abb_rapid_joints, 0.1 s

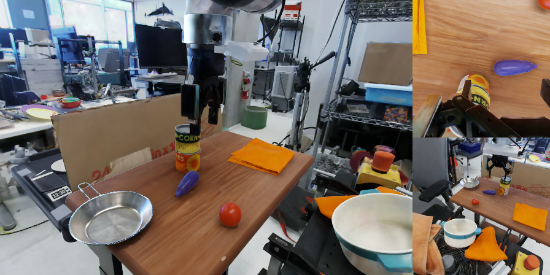R joints -1 20 7 -122 -6 143 -3, 569 63 139, 0 -1 -100, -25 97 -1, 81. Camera 261 417 303, 60 -71 -36, -75 -66 5
MoveAbsJ [-1.0,20.3,7.3,-122.3,-6.4,142.8,-3.3], vmax, fine, tool0;
g_MoveTo 81.2;

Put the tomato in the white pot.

MoveAbsJ [-0.1,16.6,8.5,-129.8,-5.2,146.9,-1.6], vmax, fine, tool0;
